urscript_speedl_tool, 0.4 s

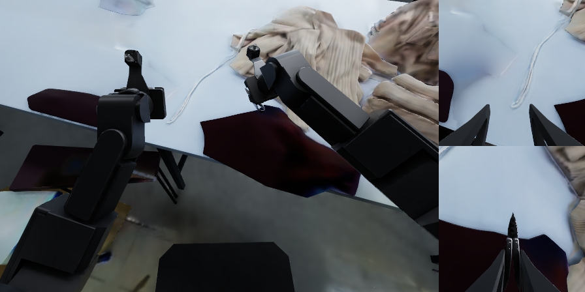R 106 421 421, -20 90 39, 90 0 44, 17. L -172 372 365, -1 62 79, 100 0 1, 46. Base. Camera 507, 0 86 51, 100 0 0

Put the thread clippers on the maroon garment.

speedl(in_tool([-0.099, -0.002, -0.047, 0.01, 0.01, -0.03]), a=5) # right
rq_move(225) # right
speedl(in_tool([0.000, 0.000, 0.000, 0.00, 0.00, 0.00]), a=5) # left
rq_move(134) # left
set_base([0.000, 0.000, 0.000])
